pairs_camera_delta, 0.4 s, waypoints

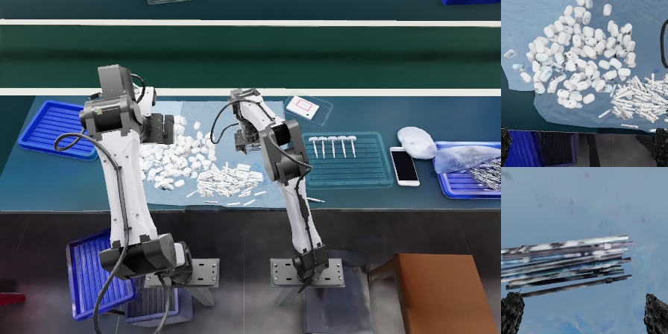R 22 -61 1092, 19 51 84, 98 -17 -12, 81. L -247 -83 760, -4 1 100, 100 -2 4, 94. Camera 945, 1 -49 -87

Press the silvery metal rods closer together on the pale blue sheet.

R: position x=-17 y=-12 z=-15 rotation rx=+2.2 ry=-4.5 rz=+2.7 grip=-14 | L: position x=+0 y=+0 z=+0
